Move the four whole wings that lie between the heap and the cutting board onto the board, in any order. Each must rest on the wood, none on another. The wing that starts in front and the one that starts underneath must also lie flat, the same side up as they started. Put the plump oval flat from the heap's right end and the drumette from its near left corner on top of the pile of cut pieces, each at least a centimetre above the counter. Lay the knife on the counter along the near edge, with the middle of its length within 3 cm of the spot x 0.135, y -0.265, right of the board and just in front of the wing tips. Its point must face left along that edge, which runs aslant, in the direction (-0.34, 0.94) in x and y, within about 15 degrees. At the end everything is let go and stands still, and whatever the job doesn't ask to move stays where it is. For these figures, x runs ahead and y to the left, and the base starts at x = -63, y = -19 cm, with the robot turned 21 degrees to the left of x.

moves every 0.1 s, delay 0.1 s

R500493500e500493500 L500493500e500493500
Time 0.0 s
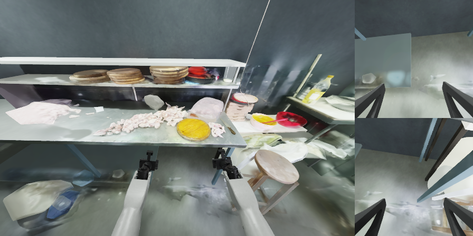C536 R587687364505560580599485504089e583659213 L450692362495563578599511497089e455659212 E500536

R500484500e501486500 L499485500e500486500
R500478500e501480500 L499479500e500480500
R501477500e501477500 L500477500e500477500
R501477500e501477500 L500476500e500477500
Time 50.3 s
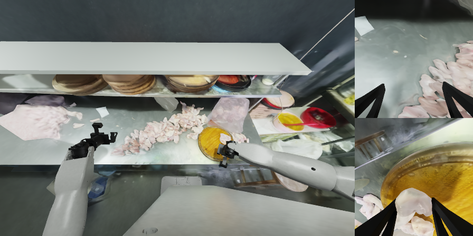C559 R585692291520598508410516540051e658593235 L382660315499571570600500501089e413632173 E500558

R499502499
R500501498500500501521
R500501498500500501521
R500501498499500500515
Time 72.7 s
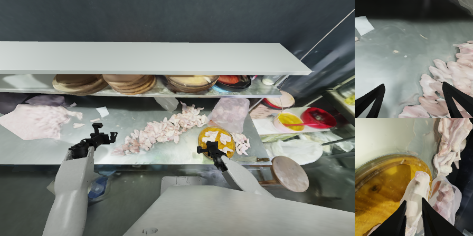C559 R557682306497572569493431572022e621631182 L382660315499571570600500501089e413632173 E500558

R508516481e503491484
R502505495
R500495505501500500540
R500496504501500500540
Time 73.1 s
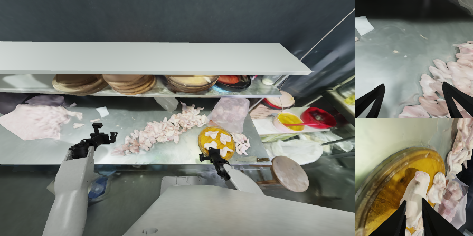C559 R560688298497572569489431572032e623627174 L382660315499571570600500501089e413632173 E500558

R500497503500500500538
R500499502500500500518
R500499501500500500507
hold
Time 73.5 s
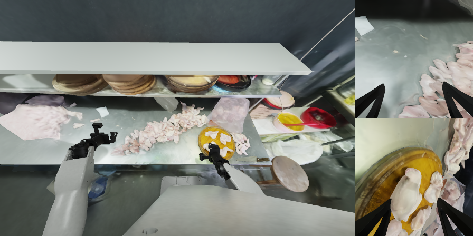C559 R560687299497572570489430571069e623627174 L382660315499571570600500501089e413632173 E500558

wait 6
R500488489
R500477479
R500476494494491498500
R499487511489485497500
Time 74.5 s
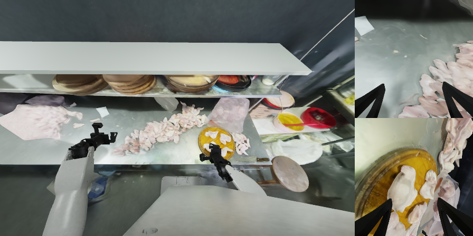C559 R559681296495572569488431572069e625625174 L383660315499571570600500501089e413632173 E500558

R504486526494487496500
R505483535499489496500
R500493524495489496500
R497497525493488496500
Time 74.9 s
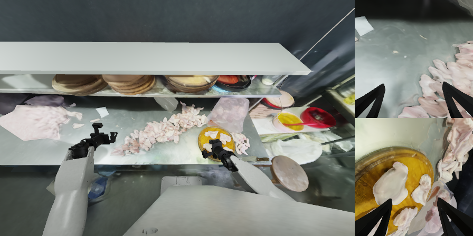C559 R559678303487580559472440575069e633624186 L382660315499571570600500501089e413632173 E500558

R501493530495489495500
R502491533496489495494
R502492530496489495494
R500494529495488495488
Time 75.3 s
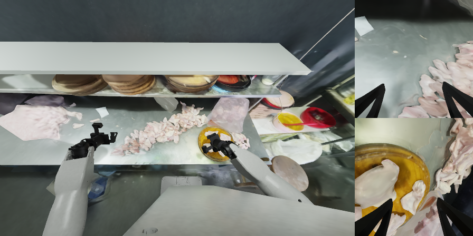C559 R558677312483585549456449574066e634626201 L382660315499571570600500501089e413632173 E500558

R500494529495488494488
R501492532495488494488
R500491531496489494488
R500492533496489494489
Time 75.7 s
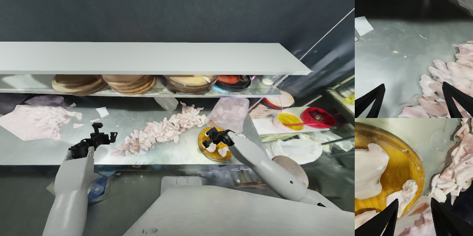C559 R558676323483591537438461568045e633626217 L382660315499571570600500501089e413632173 E500558

R498493529496489494494
R499492532497488493500
R499492530498489493500
R498492533497488493500
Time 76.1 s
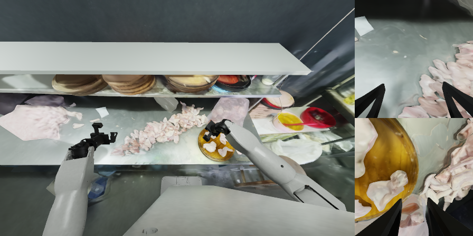C559 R558676333486595529424471558039e630626231 L382660315499571570600500501089e413632173 E500558

R499492529497489494500
R498491534498488492500
R499492528498490493500
R497490539498485490500
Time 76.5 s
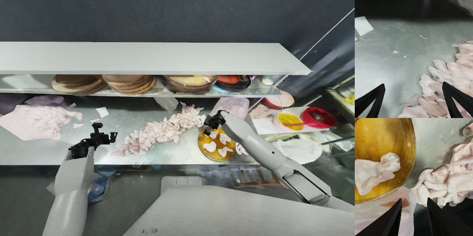C559 R557675344492597523412482545039e625625245 L382660315499571570600500501089e413632173 E500558

R498495548498481487500
R499498558498478484500e476481559
R498505547500485490500e481485544
R500515533501492494500e487489529
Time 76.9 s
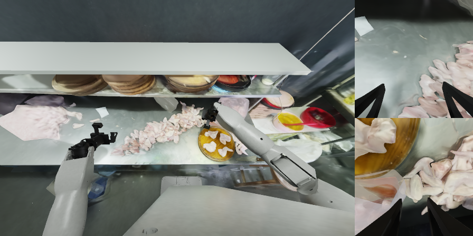C559 R556676358502598519403497523039e619622258 L382660315499571570600500501089e413632173 E500558

R502511516
R502504502
hold
hold
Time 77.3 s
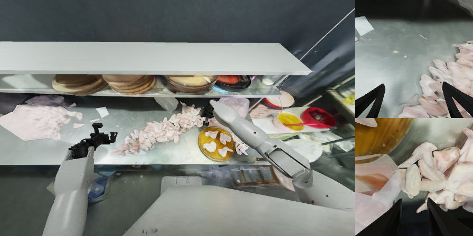C559 R557679363503598520402499522039e617621263 L382660315499571570600500501089e413632173 E500558

hold
R501511497
R502522495
R501528497
R502528499
R500523503e497496506
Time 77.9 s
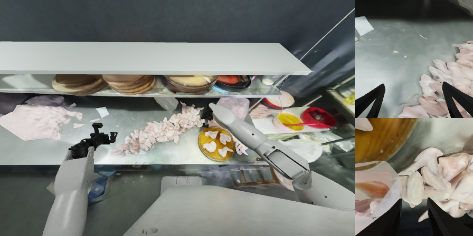C559 R558687362503598520402499522039e616621262 L382660315499571570600500501089e413632173 E500558

R499521504e497495508
R501512505
R505502509
R505505506
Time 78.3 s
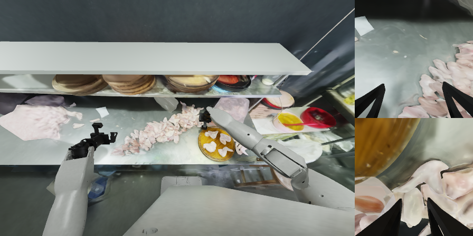C559 R557695362502598519402498521039e615621263 L382660315499571570600500501089e413632173 E500558

R504507503
R501506501
R501506501e502494505
R501504501e503493506
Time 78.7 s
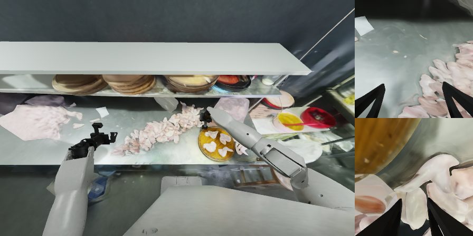C559 R559697364503598520402499522039e615621264 L382660315499571570600500501089e413632173 E500558

R500503500
R500501500500500500495
R499500499500499500495
R499500499499500500490
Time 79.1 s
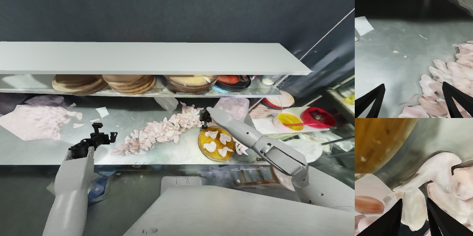C559 R559698364503598520402499522034e615620265 L382660315499571570600500501089e413632173 E500558

R500499500500500500490
R500499501500500500490
R500499500500500500490
R500499500500500500490
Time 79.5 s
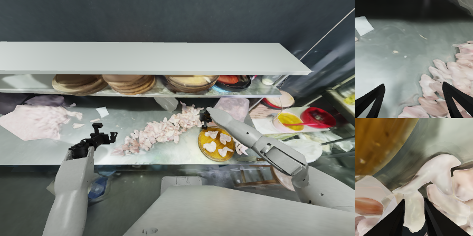C559 R559698364503598520402498522028e615620265 L382660315499571570600500501089e413632173 E500558

R501499500500500500495
R500499500500500500495
R500499500500500500495
R500499500500500500505
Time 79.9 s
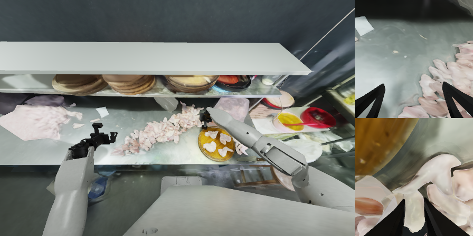C559 R559698364503598520402498522028e616620265 L382660315499571570600500501089e413632173 E500558

R500496500
R500494500
R499490499
R501487498
R501482497
R502478497e513489502
R500472496e514487502
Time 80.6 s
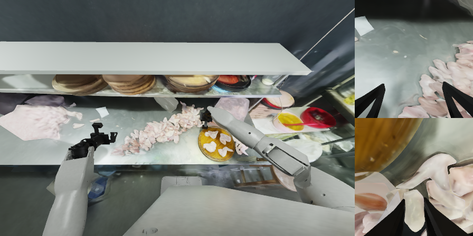C559 R559694362503598519402499522028e617619265 L382660315499571570600500501089e413632173 E500558

R501466498
R496457500
R491456498
R492472498
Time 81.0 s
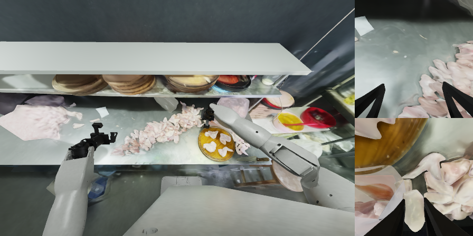C559 R558683360504598518402500522028e622616265 L382660315499571570600500501089e413632173 E500558

R496488500
R500496501
R500497501
R500497500
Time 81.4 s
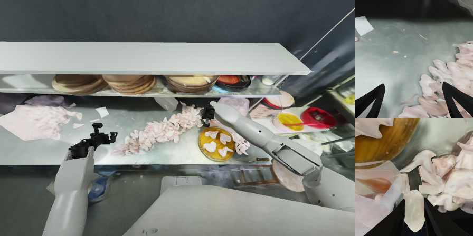C559 R557678359503598520402498522028e623615265 L382660315499571570600500501089e413632173 E500558

R500497500
R500498500
hold
R500498500
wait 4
R484494497
R469490493
R446485489
R429483485501499502500
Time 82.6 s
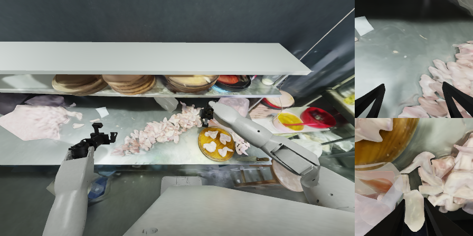C559 R553677358506598519403501524028e620616266 L383660315499571570600500501089e413632173 E500558

R426487483503500500500
R427492482504500500500
R429497480504501499500
R429499479504502499500e457509512
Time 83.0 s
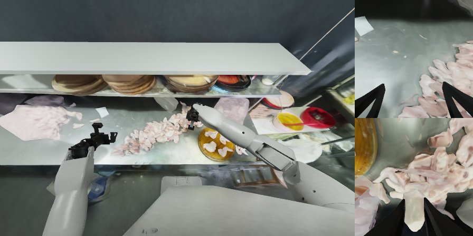C559 R524673350508597523403501526028e604622270 L382660315499571570600500501089e413632173 E500558

R428499478505502499500e455506513
R429498479505501498500
R431494484505502498500
R429496482505503499500
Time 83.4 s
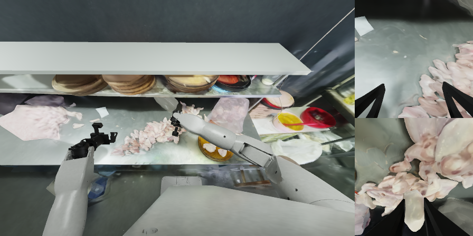C559 R498675341512595529405503530028e586625273 L382660315499571570600500501089e413632173 E500558

R433501481505502499500
R437507480504501499500e449497508
R461516487e469495507
R483519499
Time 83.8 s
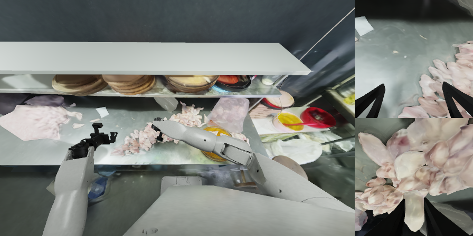C559 R477678333515593532405504532028e570627275 L382660315499571570600500501089e413632173 E500558

R500514508
R503510505
R499504500
R497500500
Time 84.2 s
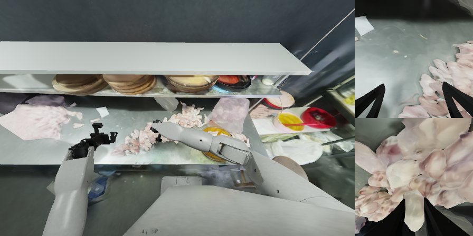C559 R477684335516593533406505533028e567626275 L383660315499571570600500501089e413632173 E500558

R497499500500500500516e500494506
R497498500500500500516e500494506
R497496501501499500511
R498495504
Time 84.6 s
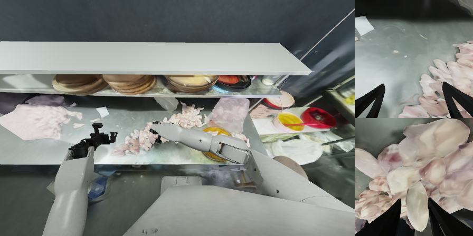C559 R476685334516593533406505533042e567626276 L383660315499571570600500501089e413632173 E500558

R498499500
hold
hold
hold
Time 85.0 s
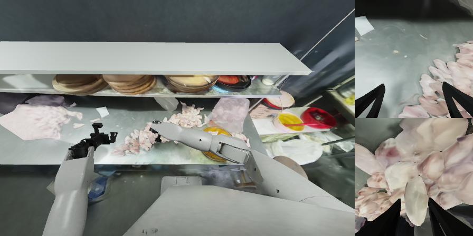C559 R476684334516593533406504533042e567626276 L383660315499571570600500501089e413632173 E500558

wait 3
R498486495
R495473491
R510471495501505506500
R525475503502509513500
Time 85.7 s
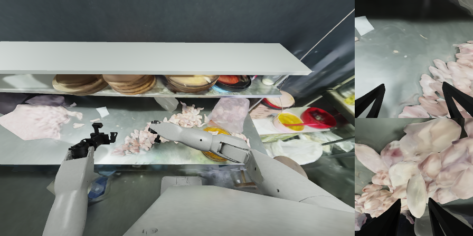C559 R473677331513593534406501533042e571625276 L382660315499571570600500501089e413632173 E500558

R552491512503513516500e565499491
R568507514504516517500e575501481
R566516515505516517511e569504472
R562517517506516518511e561507465
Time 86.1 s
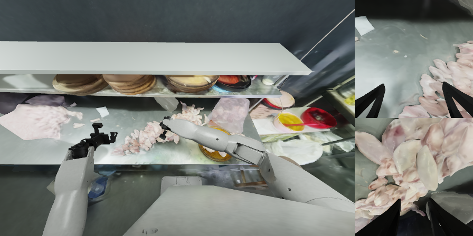C559 R487673337499593538413481546044e586625274 L382660315499571570600500501089e413632173 E500558

R543523515504511511506e536506474
R525531509500506502500
R505521501
R496506497
